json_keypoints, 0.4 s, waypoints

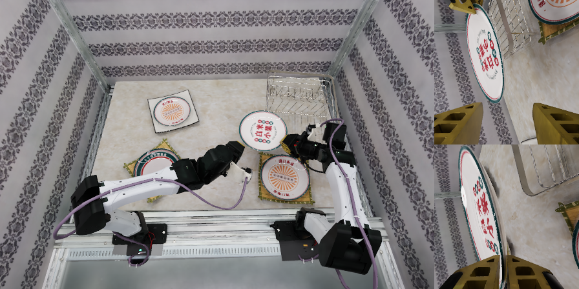R 270 -231 198, 56 66 -51, -31 -40 -86, 4. L 222 -65 221, 63 -60 -50, -36 34 -87, 41. Camera -160 5 952, 49 0 -87, -2 -100 -1
{"right": {"points": [202.6, -310.1, 258.8, 273.4, -226.5, 208.4, 266.0, -236.0, 187.9]}, "left": {"points": [146.0, 6.8, 280.5, 210.8, -54.3, 194.5, 232.9, -75.0, 247.5]}}

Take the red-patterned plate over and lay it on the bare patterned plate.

{"right": {"points": [197.5, -306.6, 259.8, 266.0, -221.1, 209.7, 259.9, -228.8, 192.2]}, "left": {"points": [146.0, 6.8, 280.5, 210.7, -54.2, 194.3, 233.0, -75.1, 247.7]}}
